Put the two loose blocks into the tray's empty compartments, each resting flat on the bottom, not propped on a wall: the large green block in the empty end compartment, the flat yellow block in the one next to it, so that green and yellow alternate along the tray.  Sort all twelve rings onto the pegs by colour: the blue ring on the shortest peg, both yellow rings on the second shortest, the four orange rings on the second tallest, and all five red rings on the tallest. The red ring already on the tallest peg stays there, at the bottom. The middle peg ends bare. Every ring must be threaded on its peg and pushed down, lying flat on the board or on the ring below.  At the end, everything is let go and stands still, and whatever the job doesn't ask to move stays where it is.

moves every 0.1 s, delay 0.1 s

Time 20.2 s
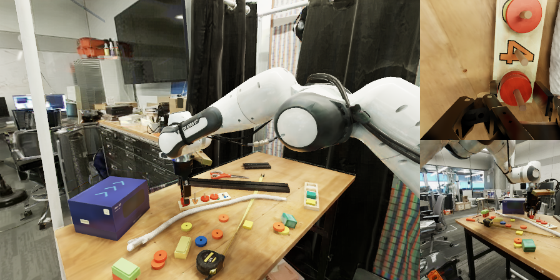C514 R471606441501600501531500405051e552510357

R501500495
R502498495
R502497495
R501497497
R501498498
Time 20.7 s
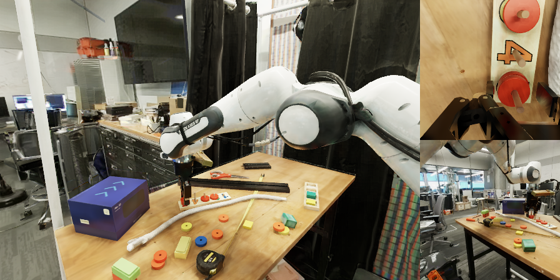C514 R471606439500600500530500405050e552509357

hold
hold
R500497501
R499493501
R499472501
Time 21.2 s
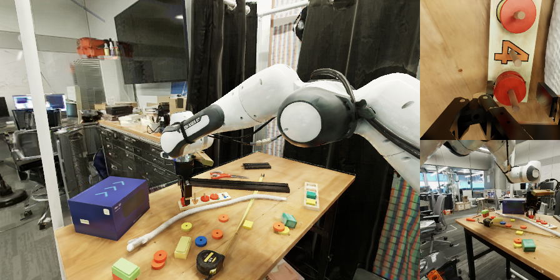C514 R471605439500600500531500405050e553507356

R500453501
R510453503
R521459506
R533476510499500497500
R542491511499500497500
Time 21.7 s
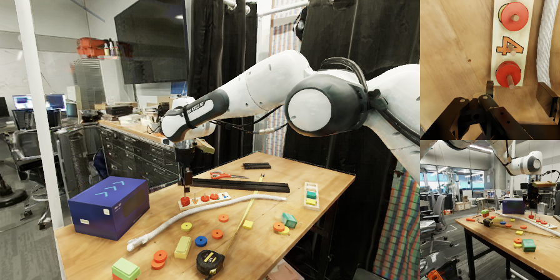C514 R473591441497600501531502405050e557502355

R547500510499500496500
R548502510499500496500
R534501507
R529501507
R526502507
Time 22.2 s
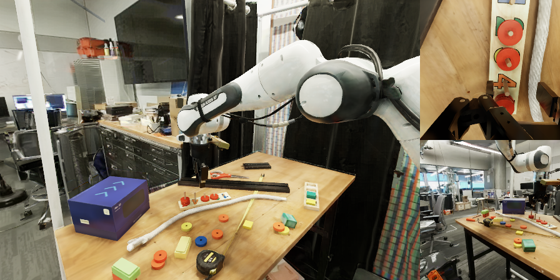C514 R488591445499600499531499405050e562497355

R525503507
R519502506
R517503506
R514504506
R513504506
